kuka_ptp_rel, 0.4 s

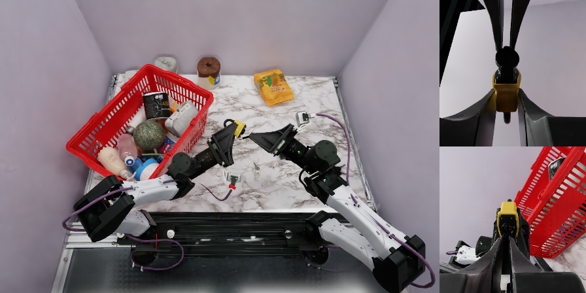R joints 30 49 34 24 -20 68, 233 -65 330, 64 76 13, 40 -17 -90, 9. L joints -50 78 29 71 13 100, 253 -4 326, 40 -85 35, 39 -19 -90, 25. Camera -151 56 973, 47 -2 -88, 0 -100 2

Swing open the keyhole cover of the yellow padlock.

R: PTP_REL {A1 2.94, A2 -0.78, A3 -0.95, A4 -0.03, A5 3.11, A6 -0.32}
R: GRIP(8.4)
L: PTP_REL {A1 0.05, A2 -0.01, A3 0.02, A4 -0.02, A5 0.08, A6 -0.03}
L: GRIP(0.0)
